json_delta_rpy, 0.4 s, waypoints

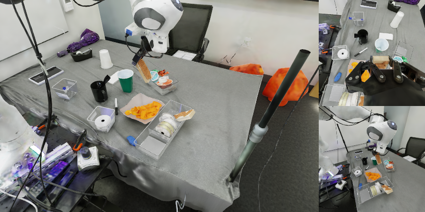R 551 -197 261, 2 58 -82, 100 3 4, 52. Camera -128 -672 717, 65 34 -68, 46 -89 0

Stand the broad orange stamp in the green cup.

{"arm": {"position": {"x": 15.1, "y": 53.5, "z": 22.2}, "rotation": {"roll": 14.4, "pitch": 3.1, "yaw": -1.3}, "grip": 0.15}}
